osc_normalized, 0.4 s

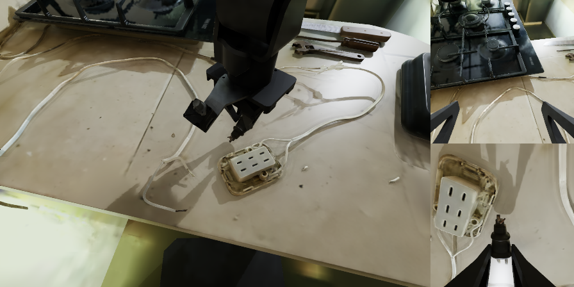R 415 -23 46, -4 -4 -100, 68 73 -5, 24. L 538 263 266, 76 -32 -57, -38 -92 0, 99. Base. Camera 216 24 304, 51 1 -86, 0 -100 -1

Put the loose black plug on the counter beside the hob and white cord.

[0.317, -0.025, 0.379, -0.016, -0.098, -0.169, 0.99, 0.000, 0.000, 0.000, 0.000, 0.000, 0.000, -0.99, 0.000, 0.000, 0.000]
